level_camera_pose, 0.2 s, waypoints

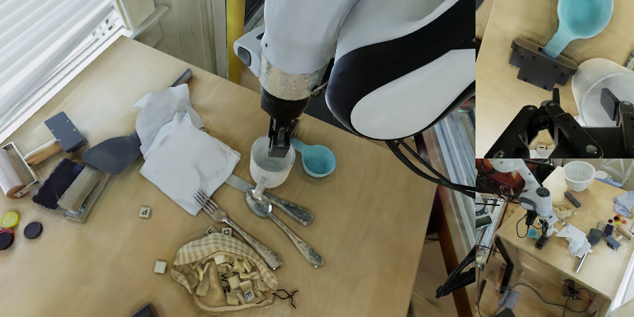R 73 450 269, 0 100 -1, -7 -1 -100, 56. Camera 535, 0 89 45, 100 0 0
R518613317500600499493499400056

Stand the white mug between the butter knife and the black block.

R518607318500600500493500400088
